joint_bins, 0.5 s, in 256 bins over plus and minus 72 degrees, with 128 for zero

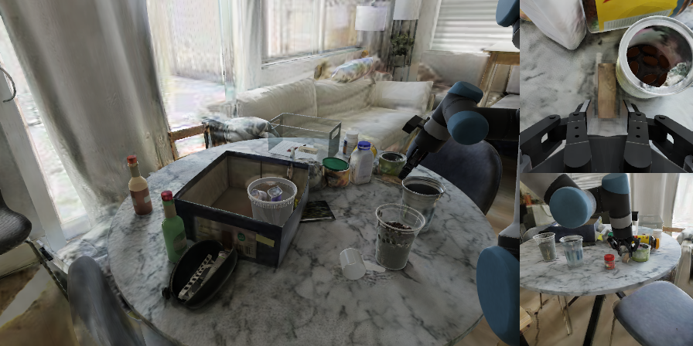R joints -234 -56 103 -146 -70 -66, 552 -386 45, 36 9 -93, 24 -97 0, 36. Camera 107 520 520, 71 -53 -46, -61 -79 -3

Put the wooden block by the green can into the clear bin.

128 129 127 129 128 128 108
